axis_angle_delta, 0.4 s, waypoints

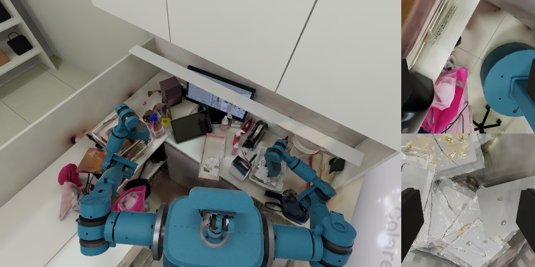R 439 -341 66, -3 -7 -100, -99 -15 4, 59. L 470 405 230, 4 -3 -100, -2 -100 3, 72. Camera -110 48 1288, 53 2 -85, 8 -100 2

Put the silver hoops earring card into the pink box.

right position: 5.6 0.6 0.7; rotation: -0.09 -0.03 -1.00 21.4; gripper: 5.7
left position: 0.0 0.0 0.0
